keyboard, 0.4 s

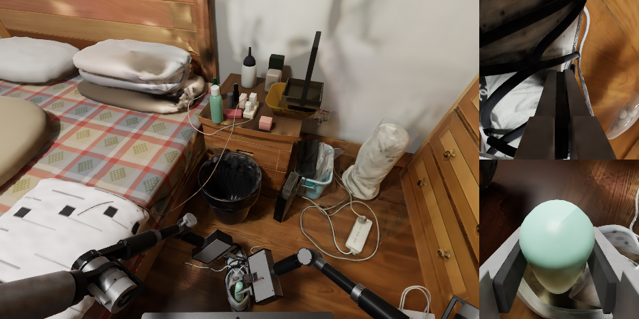R 1 917 236, -70 70 -11, -16 0 99, 29. L -23 1000 376, 69 72 -4, 71 -66 25, 0. Base. Head 0 47. Camera 1081, 0 72 69, 100 0 0

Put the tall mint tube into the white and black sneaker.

R> f5 s1 x6
